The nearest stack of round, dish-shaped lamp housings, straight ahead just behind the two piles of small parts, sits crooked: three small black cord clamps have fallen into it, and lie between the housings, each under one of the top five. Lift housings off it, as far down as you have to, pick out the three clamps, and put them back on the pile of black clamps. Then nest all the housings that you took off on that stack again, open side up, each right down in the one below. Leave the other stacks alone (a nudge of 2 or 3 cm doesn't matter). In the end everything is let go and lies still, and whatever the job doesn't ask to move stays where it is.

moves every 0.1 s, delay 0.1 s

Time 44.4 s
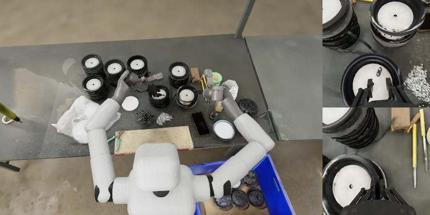C560 R552772436472577557596525514009e609719328 L494772434561577519529500404027e421715349

L517517503
L510518502
L502515502
L501510501
L501506501499500500473
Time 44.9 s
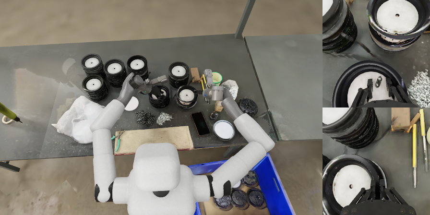C560 R552772436472577557596525514009e609719328 L499779435562576519529500404027e427718350

L502507500499500500473
L501506500500500501484
L499504500500500501493
L499504500500500501493
L499504500500500501493
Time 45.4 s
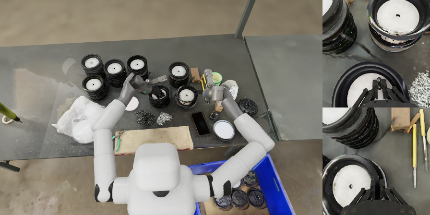C560 R552772436472577557596525514009e609719328 L500779436562576519529500404008e426718350

L499504500
L499504499
L499504499
L499504499
L499492499
L499480499
R497493500 L494468494500495500493
R494486500 L488463489501490500493
R475482503501499500492 L478474474501487499493
R458482505501498500492 L473488462501485499493
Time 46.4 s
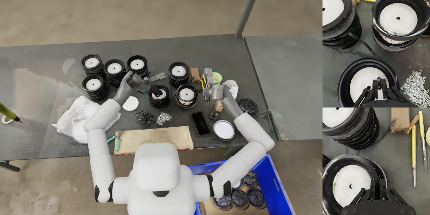C560 R551768436473577557596524513009e608718329 L496769432558577525539500408008e418715347

R441486506500496500492 L468504457500483500493e442529466
R437489508500496500492 L472512457500482499493e453537465
R434494508500495500492 L474518458500481498493
R435497508500496500492 L473523460500481500493
R440505507500497500492e459510523 L474530462499482500493
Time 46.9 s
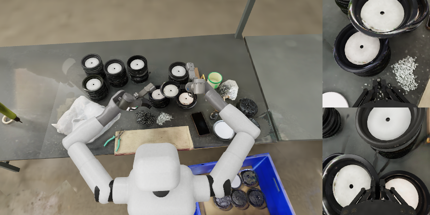C560 R519763441469577556595524520009e593717342 L478775412545577546571501430008e391728330

R445511506500497500492e460514519 L474534464499482499493
R466520502 L479540470500484499493
R486524500 L484544475500487500493
R499524501 L492537484498493500493
R499524499 L497527492
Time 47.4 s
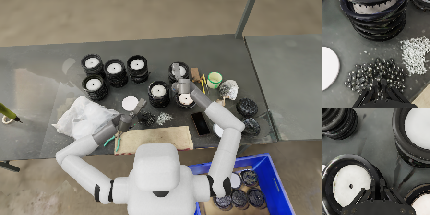C560 R505770444467577555594524522009e582721349 L468793400532577555586500449008e383738318

R498515498 L499511499
R499507498 L500505498
R499502499 L501502498
R499502499 L500502498
R499502499 L500502499
R499502499 L500502499
L500502498
L500502499
L500501499
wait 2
R499500500500500500522 L500500499500500500514
R500499500500500500522 L500498499500500500513
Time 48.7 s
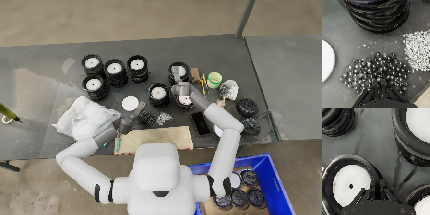C560 R505774444467577555594524522011e582723348 L468795400532577555586500450009e383739317

R501489500500500500518 L499489498500500500510
R503479499499499500505 L496480499
R521477497 L494463501
R539483495502499501500 L493451501
R556495491502497501500 L494456503503499500500
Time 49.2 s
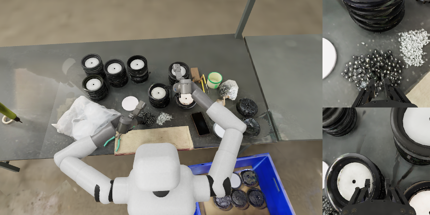C560 R509768442466577554594525524029e586721346 L467788397532579553586498449019e382737316

R561501487502496501500 L496467504503499500500
R566507486501496501500 L498481504
R563509486501496502500 L498488504
R564510486501497501500 L499493503
R563510486501497501500 L499493504
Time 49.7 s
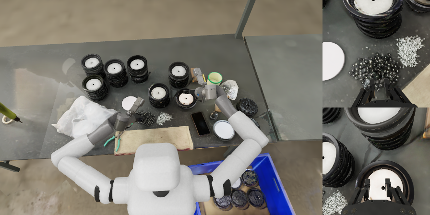C560 R542770434459574553591526533029e607721330 L465779397532578554586499450019e380733316

R550508489 L499494504
R539507491500499500500 L499494504
R519503495 L499495503
R509501499 L499497502
L499498501
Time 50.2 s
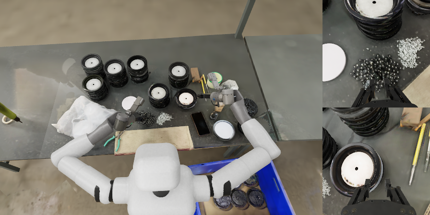C560 R557772430457573553590526536029e614720321 L465778397532577555587499450019e380733316

hold
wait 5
R496509506
R491519513499501500500
R487523514
R488522513
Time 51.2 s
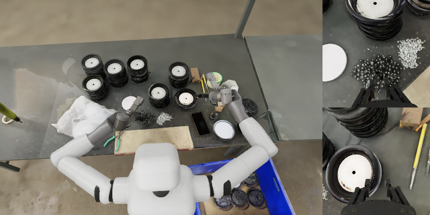C560 R555778434458574553590526535029e612722324 L465778397532577555587500450019e380733316

R492514508
R495507504
R498502502500500501471
R498502501500500501471
R499501501500500500482
